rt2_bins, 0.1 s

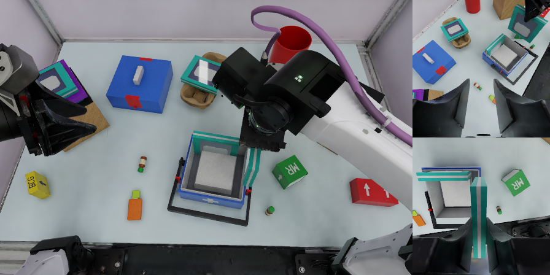R 234 -94 226, 40 -8 -92, -17 -98 1, 20. L 223 219 334, 53 -76 -38, -82 -58 0, 40. Camera 0 -2 707, 45 2 -89, 2 -100 -1

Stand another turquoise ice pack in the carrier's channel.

0 127 129 122 128 129 128 255 128 128 128 128 128 128 138
